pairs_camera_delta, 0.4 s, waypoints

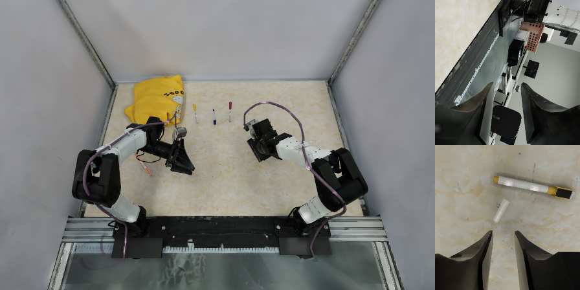R 187 39 1019, -9 3 100, 86 -50 9, 27. L -99 84 868, 92 34 19, 34 -48 -81, 32. Camera 961, -3 -48 -87

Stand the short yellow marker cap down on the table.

R: position x=-9 y=-15 z=-7 rotation rx=+14.0 ry=+3.2 rz=+29.5 grip=-1 | L: position x=+0 y=+0 z=+0 rotation rx=+0.1 ry=+0.0 rz=+0.2 grip=+1
